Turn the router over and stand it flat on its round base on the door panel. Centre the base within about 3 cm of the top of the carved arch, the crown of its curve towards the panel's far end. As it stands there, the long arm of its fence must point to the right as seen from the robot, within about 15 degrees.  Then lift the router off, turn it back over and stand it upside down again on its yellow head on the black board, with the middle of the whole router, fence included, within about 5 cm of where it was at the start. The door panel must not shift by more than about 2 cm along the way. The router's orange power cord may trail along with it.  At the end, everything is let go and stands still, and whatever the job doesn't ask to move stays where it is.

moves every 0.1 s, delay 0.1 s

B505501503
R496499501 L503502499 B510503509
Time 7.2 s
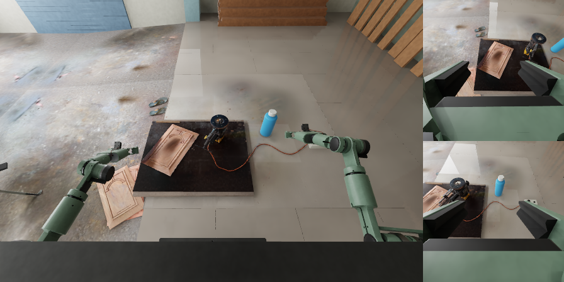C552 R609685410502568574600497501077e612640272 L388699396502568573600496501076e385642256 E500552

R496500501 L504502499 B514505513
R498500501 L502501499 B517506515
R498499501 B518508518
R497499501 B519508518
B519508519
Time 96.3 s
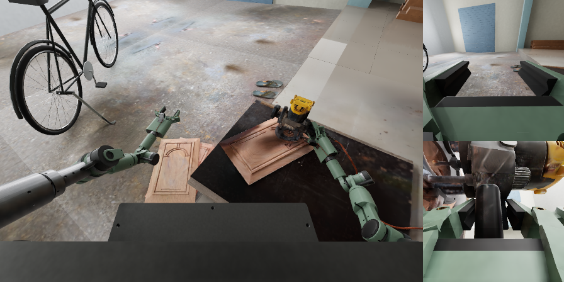C552 R632682418489499599502400499044e614638277 L443676447533501594594500467076e405620314 E500552

R500491501501499506490
R500491501502499506490
R500493502502500505490
R500493502501500505490
R500491502501499505490
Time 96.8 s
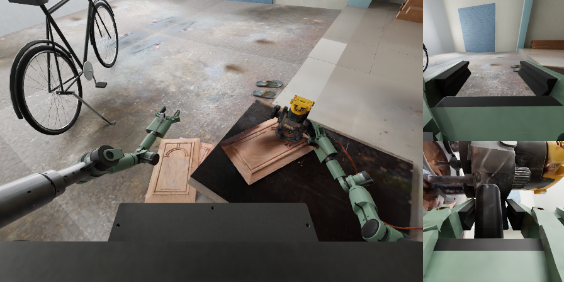C552 R632682418489499599502400499044e614638277 L443676447533501594594500467076e405620314 E500552

R500491501502499505490
R500492501502500505490
R499492502501500505490
R499492502501499505490
R500492502502499506490
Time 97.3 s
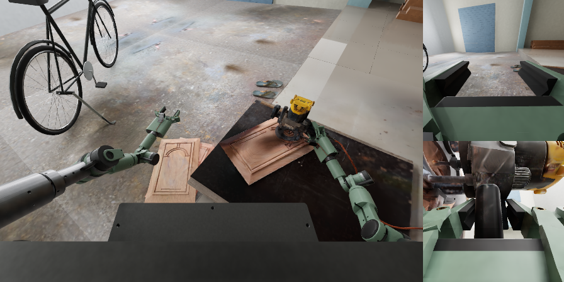C552 R632682418489499599502400499044e614638276 L443676447533501594594500467076e405620314 E500552

R500492502502500506490
R500492501501500505490
R500492501501499505490
R500492502501499505490
R500492502502500505490
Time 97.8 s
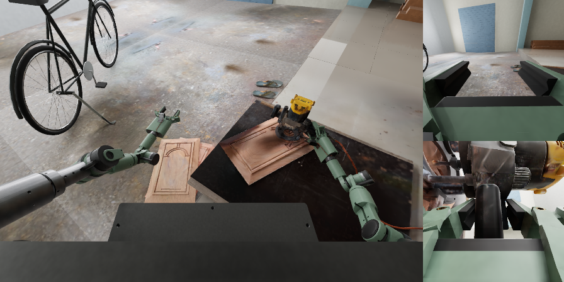C552 R632682418489499599502400499044e614638276 L443676447533501594594500467076e405620314 E500552

R499492502502500506490
R500492502501499506490
R500492501501499505490
R499492501502500505490
R500492502502500505490
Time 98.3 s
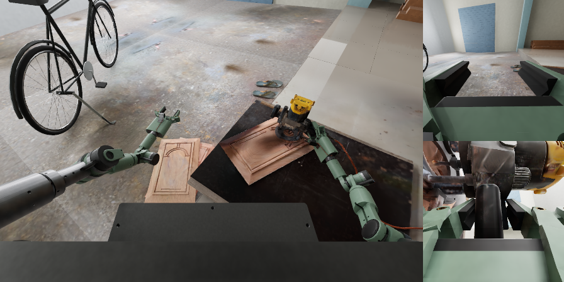C552 R632682418489499599502400499044e614638277 L443676447533501594594500467076e405620314 E500552

R500492502501499505490
R499492502501499505490
R500492502502500505490
R500492501502500505490
R500492501501499506490
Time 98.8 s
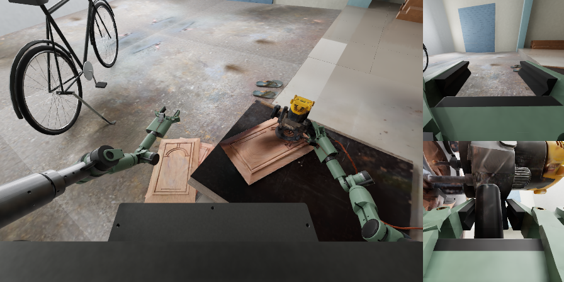C552 R632682418489499599502400499044e614638277 L443676447533501594594500467076e405620314 E500552

R499492502501499506490
R500492502502500505490
R500492502502500505490
R500492502501499505490
R500491502501499505490
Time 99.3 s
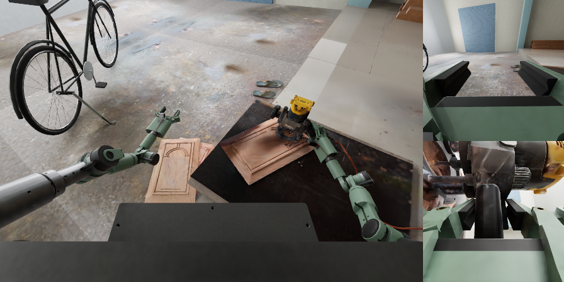C552 R632682418489499599502400499044e614638277 L443676447533501594594500467076e405620314 E500552

R500491501502500505490
R500493501501500506490
R500493501501500506490
R500492502502499505490
R499492502502499505490
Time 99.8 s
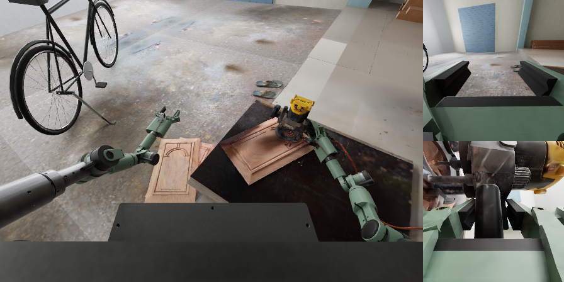C552 R632682418489499599502400499044e614638276 L443676447533501594594500467076e405620314 E500552

R500492502501500505490
R500491502501500506490
R500492501502499506490
R500493501502499505490
R500492502501500504490
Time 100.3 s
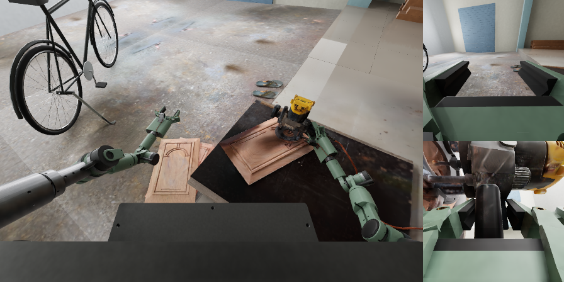C552 R632682418489499599503400499044e615638277 L443676447533501594594500467076e405620314 E500552

R500491502501500505490
R500492502502499506490
R499493501502499505490
R500492502501500505490
R500491502501500506490
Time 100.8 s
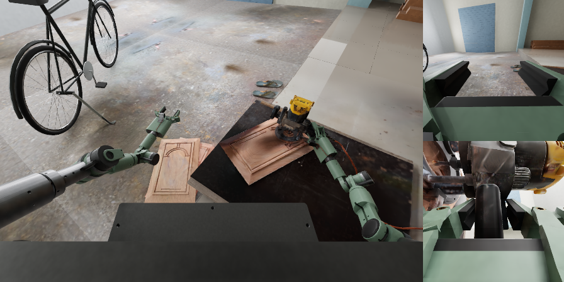C552 R632682418489499599502400499044e615638277 L443676447533501594594500467076e405620314 E500552

R500492501501499506490
R500492501502499505490
R500492502502500505490
R498494502501499505490
R496497501501499505490
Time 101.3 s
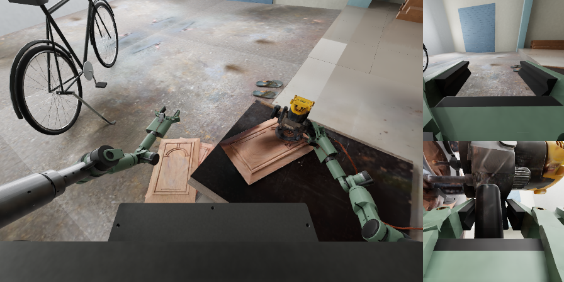C552 R632682418489499599502400499044e615638277 L443676447533501594594500467076e405620314 E500552

R495497501502498505490
R494497501502498505490
R496497502501498505490
R498497502501498505490
R499498501501498504490
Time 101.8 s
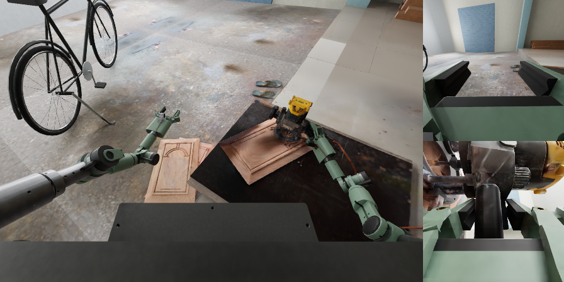C552 R630683419486497599502400498044e616637279 L443676447533501594594500467076e405620314 E500552

R499499501500498503490
R499498501500498504490
R499498501500498504490
R499499501500497503490
R499500500500497502490
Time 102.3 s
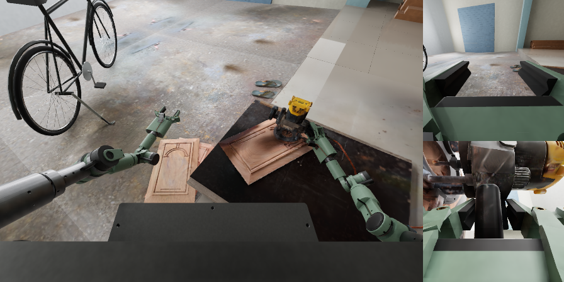C552 R630683419484497599502400497044e619636281 L443676447533501594594500467076e405620314 E500552

R499501500
R499500500500499502490
R499500500499499502490
R498501500499499501490
R498501499
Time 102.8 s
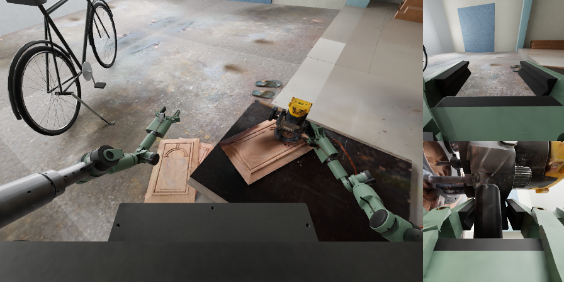C552 R631684419482497598501400498044e621635282 L443676447533501594594500467076e405620314 E500552

R498501499499500501490
R498502499
R499501499499500500490
R499501499
R498503499500500500490
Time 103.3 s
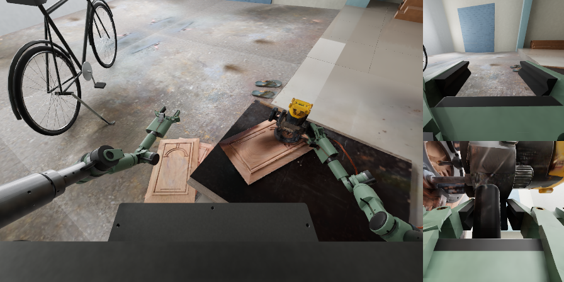C552 R631685419482499598500400499043e621636281 L443676447533501594594500467076e405620314 E500552

R498502499
R498500500500499499524
R499499500500499499524
R499499500500500500523
R499500500500500500509
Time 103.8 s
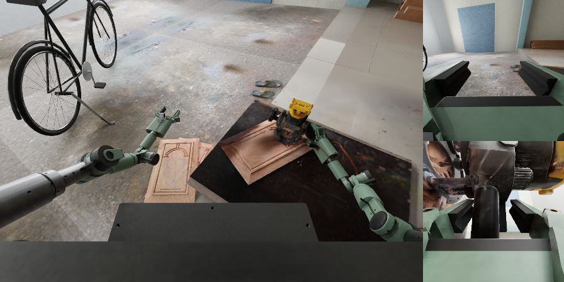C552 R630685419481499598500400499061e621636281 L442676447533501594594500467076e405620314 E500552

hold
hold
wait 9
R502500500499501500500
R503500499
R503501498500502500500
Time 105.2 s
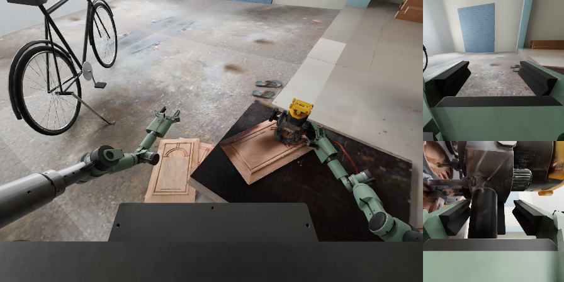C552 R631684419482499598500400499066e620636281 L443676447533501594594500467076e405620314 E500552

R503501499
R503501499499501501500
R503500499
hold
hold
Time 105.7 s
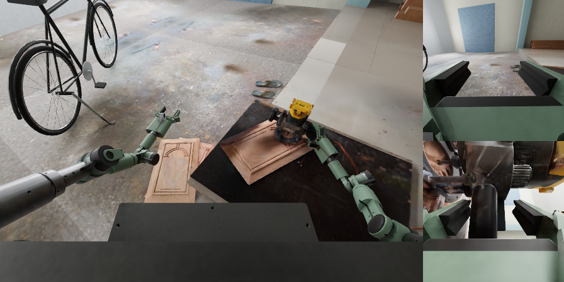C552 R632685418484500599501400500066e619637279 L443676447533501594594500467076e405620314 E500552

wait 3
R501501499
R502502499500501500500
R502501499500501500460
R501501500500500500460
R500500500500500499460
R500500500500500500460
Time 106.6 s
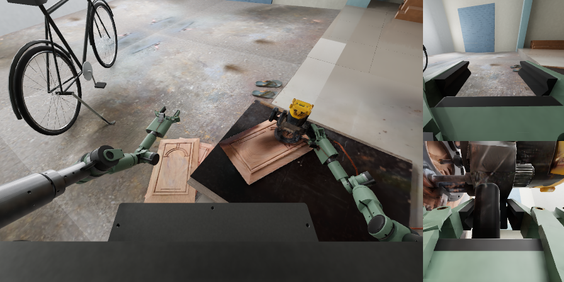C552 R632685418484500599500400500043e619637279 L443676447533501594594500467076e405620314 E500552

R500500500500500500460
R500500500500500500460
R500497500501500501490
R500494500502500503490
R500493500502500503490
R500492500502500504490
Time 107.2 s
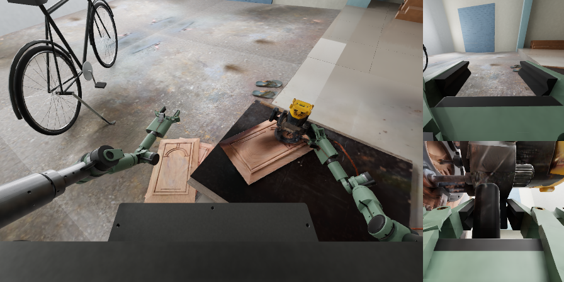C552 R632685418485499599501400499043e619637279 L442676447533501594594500467076e405620314 E500552

R500493500502500505490
R499492500502500505490
R499490500502500507490
R499489500502499508490
R499488501502499507490
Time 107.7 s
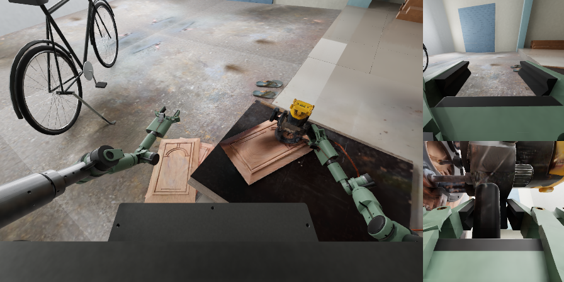C552 R632685416485498599501400498043e619637279 L443676447533501594594500467076e405620314 E500552

R499488501501499506490
R500487501501500506490
R500485501501500506490
R500483502501500506490
R500482502501499505490
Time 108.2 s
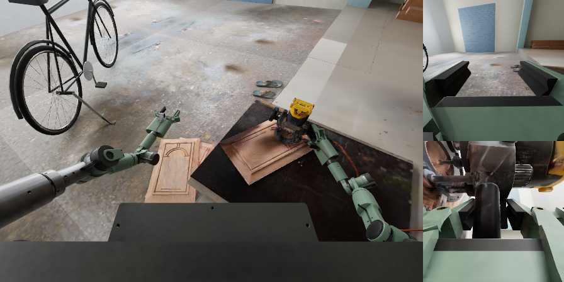C552 R631683416485498599503400499043e617638276 L443676447533501594594500467076e405620314 E500552

R500487501501499505490
R500492501501500505490
R500493501501500506490
R500492501501500506490
R500492502501500505490
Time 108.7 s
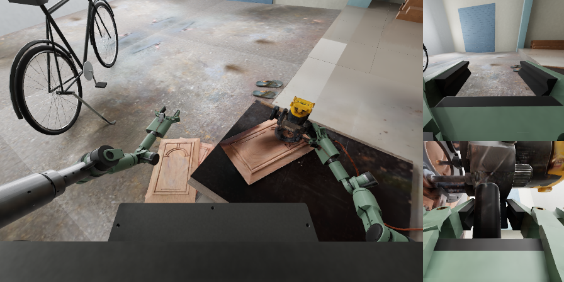C552 R631681416485499599502400499044e616639274 L443676447533501594594500467076e405620314 E500552

R500492502501499506490
R500493502501499506490
R500492502501500505490
R500492502501500505490
R500492501501499506490
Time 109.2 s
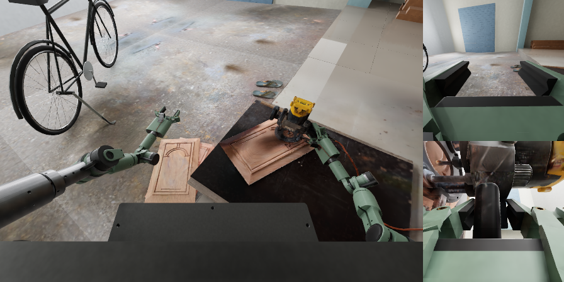C552 R631681416485499599502400499044e616639274 L443676447533501594594500467076e405620314 E500552

R500493501501499506490
R500492502501500506490
R500492502501500506490
R500492502501499506490
R500492501501499505490
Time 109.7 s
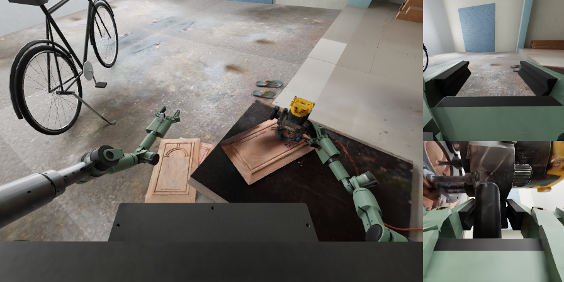C552 R631681416485499599502400499044e616639274 L443676447533501594594500467076e405620314 E500552

R500492501502500505490
R500492502502500506490
R500493502501500506490
R500492502501499506490
R500491502501499506490
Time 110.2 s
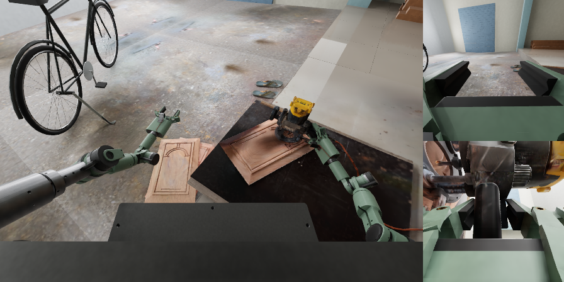C552 R631681416485499599502400499044e616639274 L443676447533501594594500467076e405620314 E500552

R500492502501500505490
R500492502501500505490
R500492501501499506490
R500492501501499506490
R500492502501500506490
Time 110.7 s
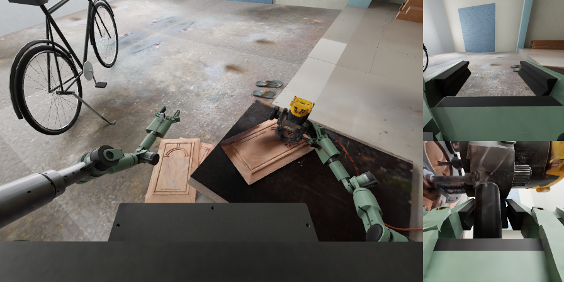C552 R631681416485499599502400499044e616639274 L443676447533501594594500467076e405620314 E500552

R500493502501500505490
R500493502501500505490
R500492502501500505490
R500492501501499505490
R500492501502499506490
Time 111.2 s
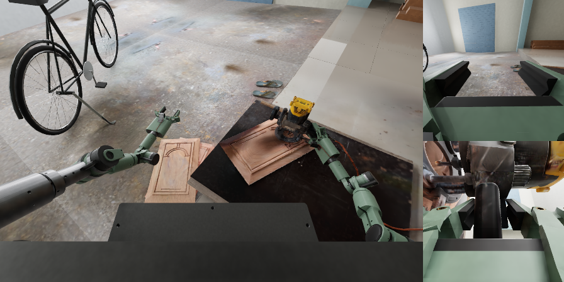C552 R631681416485499599502400499044e616639274 L443676447533501594594500467076e405620314 E500552

R500492502502500506490
R500492502501500505490
R500492502501499506490
R501492502501499506490
R500492502501500505490
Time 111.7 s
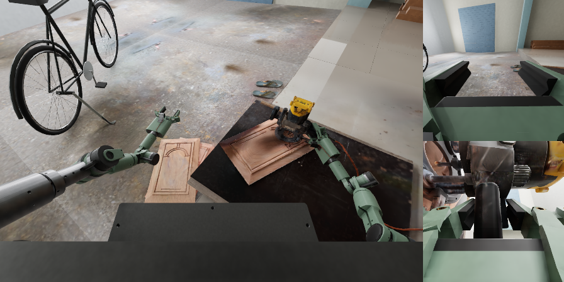C552 R631681416485499599503400499044e616639274 L443676447533501594594500467076e405620314 E500552

R500492501501500505490
R500492501501500505490
R500492502501500506490
R500493502501499506490
R500493502501499506490
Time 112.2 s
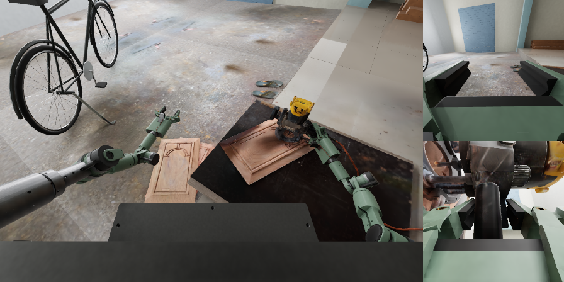C552 R631681416485499599502400499044e616639273 L443676447533501594594500467076e405620314 E500552

R500492502501500505490
R500492502502500505490
R500492502502499506490
R500492501501499506490
R501491501501500505490
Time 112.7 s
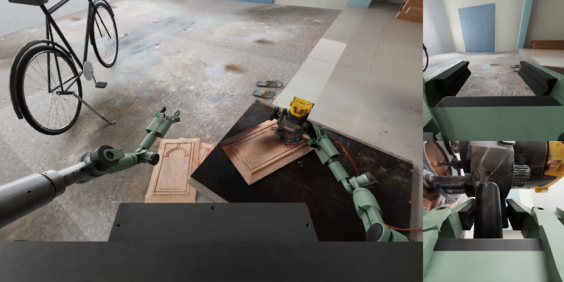C552 R631682416485499599502400499044e616639274 L443676447533501594594500467076e405620314 E500552

R501492502501500505490
R500493502501500505490
R500493501501500506490
R500492502501499506490
R500492502501499505490
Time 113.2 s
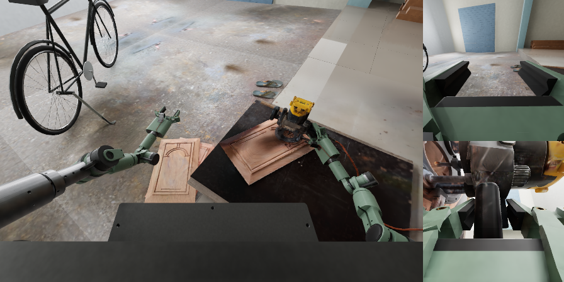C552 R631681416485499599502400499044e616639274 L443676447533501594594500467076e405620314 E500552

R500492502501500505490
R500492502501500506490
R500492501501499506490
R500492501501499505490
R500492502502500505490
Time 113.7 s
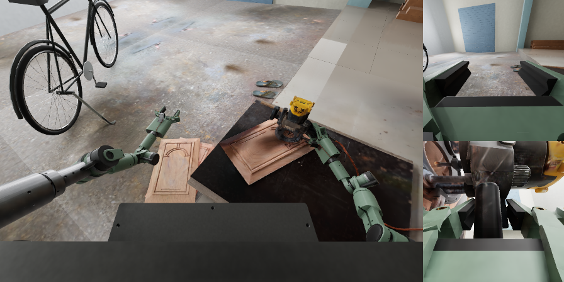C552 R631681416485499599502400499044e616639274 L443676447533501594594500467076e405620314 E500552

R500493502502500506490
R500492502501500506490
R500492501501499505490
R500492501501499506490
R500492502501500505490
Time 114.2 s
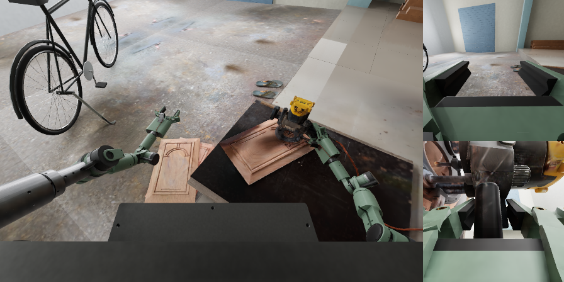C552 R631681416485499599503400499044e616639274 L443676447533501594594500467076e405620314 E500552

R501489502501500505490
R503485502502500506490
R504482502502501507490
R505480502501501507490
R503483502501501506490
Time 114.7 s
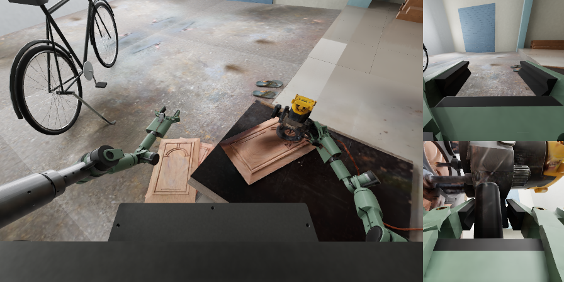C552 R633678416486498599503400498044e616639272 L443676447533501594594500467076e405620314 E500552

R503484502502501505490
R504482502502501506490
R505480502502501506490
R504483502502501506490
R504484502502501506490
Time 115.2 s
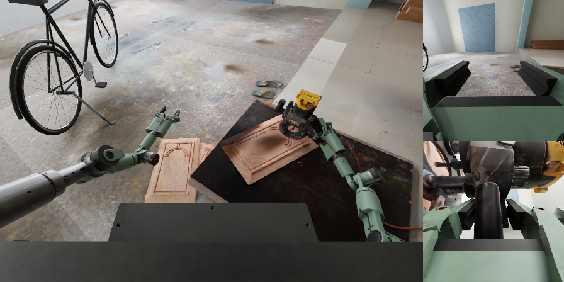C552 R635672417489496599504400497044e614640270 L443676447533501594594500467076e405620314 E500552

R505482502502501506490
R506481502502501507490
R505480502502501507490
R503485502501500506490
R503486501502500506490
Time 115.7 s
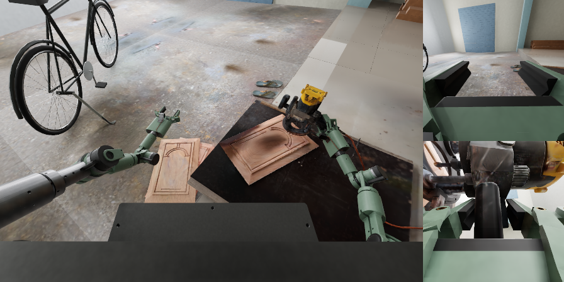C552 R638666417493495600506400495044e614640268 L443676447533501594594500467076e405620314 E500552

R505483502502501505490
R506480502502501506490
R506480502502501507490
R503486502502500506490
R504486502502500506490
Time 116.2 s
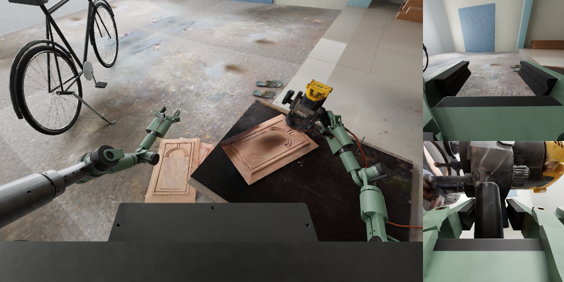C552 R641661418495494600507400494044e614641266 L443676447533501594594500467076e405620314 E500552

R506483502502501506490
R507480502503501506490
R507480502503501506490
R503487502502500506490
R503486502502500507490
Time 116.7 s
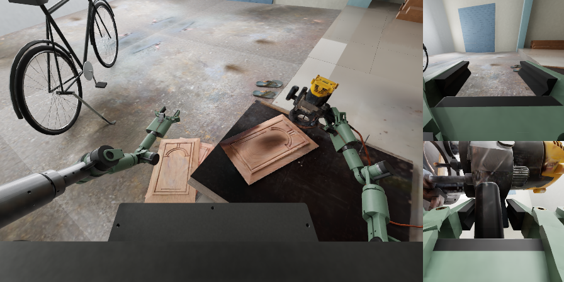C552 R644656418498492600508401492045e614641266 L443676447533501594594500467076e405620314 E500552

R505483502502501506490
R507481502503501506490
R507480502503501506490
R504486502502501506490
R504486502502500507490
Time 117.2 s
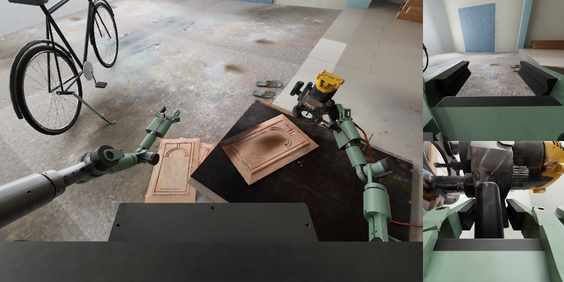C552 R648650419502490599510401490045e614641266 L443676447533501594594500467076e405620314 E500552

R506483502503500506490
R507482502503501506490
R507481502503501507490
R504485502503500506490
R504486502503500505490
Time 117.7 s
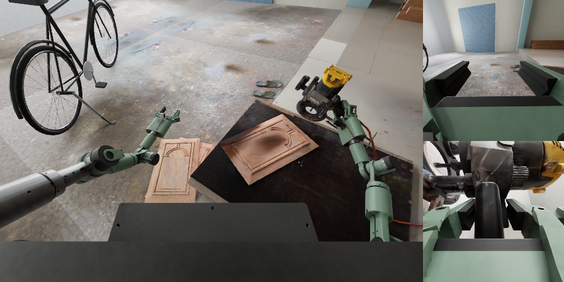C552 R651645419505488599512402487045e615641266 L443676447533501594594500467076e405620314 E500552

R506483502503501506490
R508482502503501507490
R508481502504501507490
R503487501503500505490
R504486501503500506490
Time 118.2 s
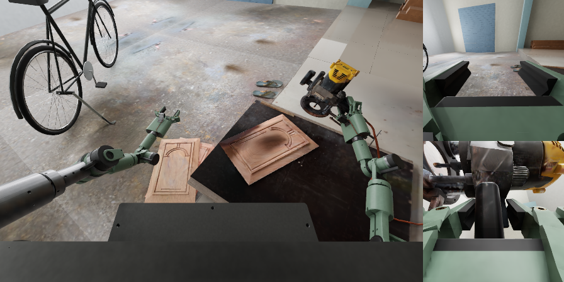C552 R655640420509486599514402484045e615640267 L443676447533501594594500467076e405620314 E500552

R506483502503500506490
R508482502504500507490
R508481502504501507490
R503486501503500505490
R503487501503499505490
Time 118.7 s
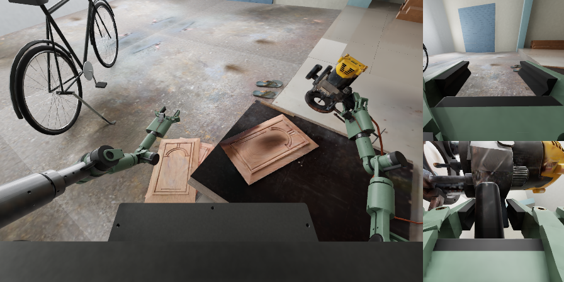C552 R658635421512483598516403481045e615640268 L443676447533501594594500467076e405620314 E500552

R506484501504500506490
R508482501504500507490
R508481502505500507490
R504486502504500505490
R504486501504500506490
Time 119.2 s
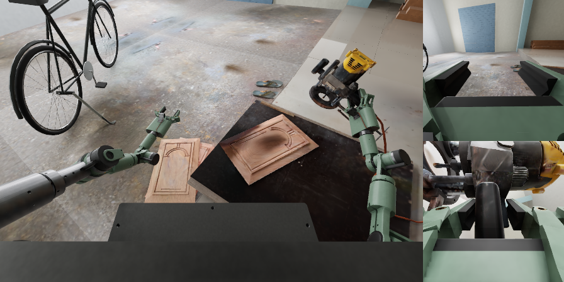C552 R662630421515480597518404477045e615640270 L443676447533501594594500467076e405620314 E500552

R506484501504500506490
R508482501505500507490
R508482501505499507490
R507481501506499507490
R507481500506500506490
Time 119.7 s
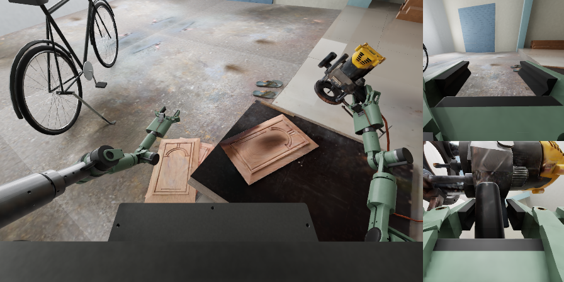C552 R666625422518476595521406473045e615639272 L443676447533501594594500467076e405620314 E500552

R507481500506500507490
R507482501506499507490
R507482500506498507490
R506481500507498507490
R507481499507499507490
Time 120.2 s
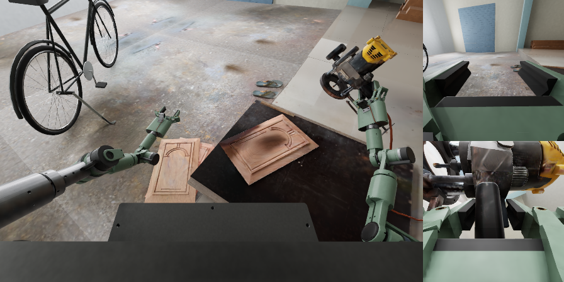C552 R670620422521471593526410466045e614639275 L443676447533501594594500467076e405620314 E500552

R506481499507499507490
R505482499508498507490
R506481498508497508490
R506480498509497508490
R503485498507497507490
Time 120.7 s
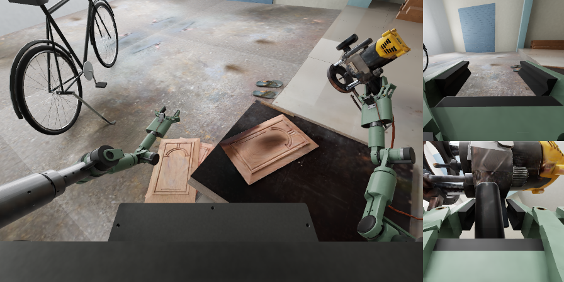C552 R674614422524464590533415458045e612638279 L443676447533501594594500467076e405620314 E500552

R504484497508496507490
R504482496510495508490
R503483496510495508490
R504482494511494509490
R503482492512493510490
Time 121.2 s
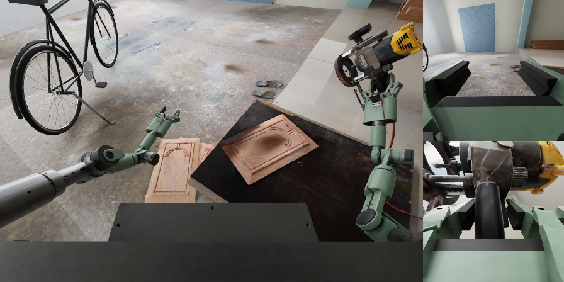C552 R676609421524456586543425450045e613636283 L443676447533501594594500467076e405620314 E500552

R502484490512492511490
R501485489512491511490
R501487489512491510490
R501489490510491510490
R500491493507493507490
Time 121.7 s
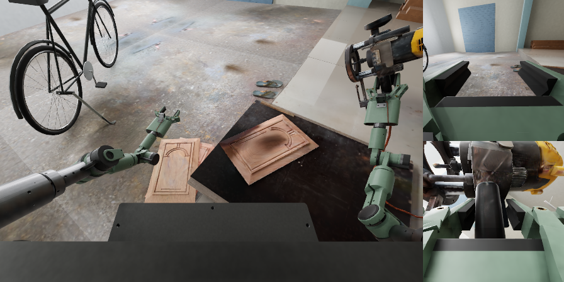C552 R677605417522445581561443445045e615635286 L443676447533501594594500467076e405620314 E500552

R500492492507494506490
R500493491507494506490
R499493492507493507490
R500492494505496504490
R501493494504496503490
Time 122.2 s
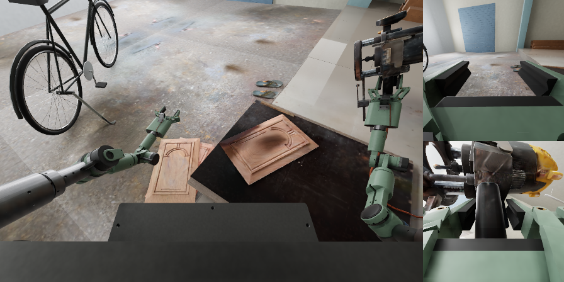C552 R677604414521440578571455446045e617635286 L443676447533501594594500467076e405620314 E500552

R500494493505495504490
R500494493506494505490
R500495494505495505490
R499494494504496504490
R500494494504496504490
